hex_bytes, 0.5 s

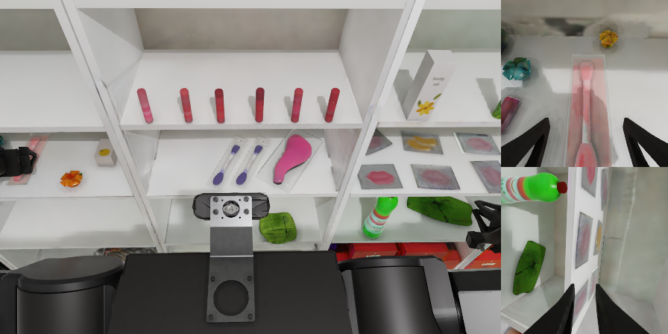R 533 655 436, -20 38 90, -8 -92 37, 21. L -600 678 600, -6 62 79, 100 0 7, 76. Camera 715, 1 76 65, 100 -1 0

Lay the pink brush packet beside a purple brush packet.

800800800800800800C847F87F98078008008003C1
